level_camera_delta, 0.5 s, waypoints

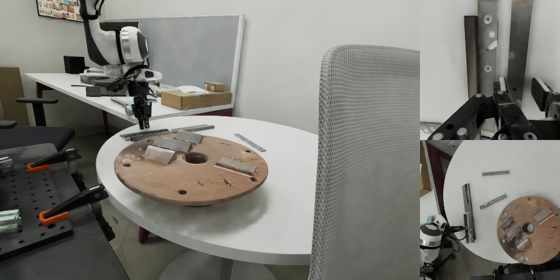R -224 273 845, 18 96 -19, -61 27 75, 31. Camera 298, 3 34 94, 100 -9 0

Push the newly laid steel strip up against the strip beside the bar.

R496496503499501501499
